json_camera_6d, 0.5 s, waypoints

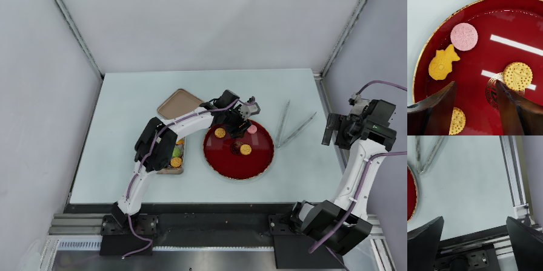R 450 25 825, 18 -6 98, 96 21 -17, 85. L 155 -24 1054, 69 20 69, 29 80 -52, 53. Camera 967, -3 -51 -86
{"right": {"position": [0.450, 0.025, 0.825], "rotation": [0.197, -0.976, -0.094, 0.964, 0.210, -0.165], "gripper": 0.085}, "left": {"position": [0.155, -0.024, 1.054], "rotation": [0.660, -0.563, -0.497, 0.292, 0.802, -0.521], "gripper": 0.053}}

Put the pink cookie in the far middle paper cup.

{"right": {"position": [0.450, 0.025, 0.825], "rotation": [0.197, -0.976, -0.093, 0.964, 0.211, -0.164], "gripper": 0.085}, "left": {"position": [0.214, -0.051, 1.085], "rotation": [0.609, -0.584, -0.536, 0.346, 0.804, -0.483], "gripper": 0.052}}
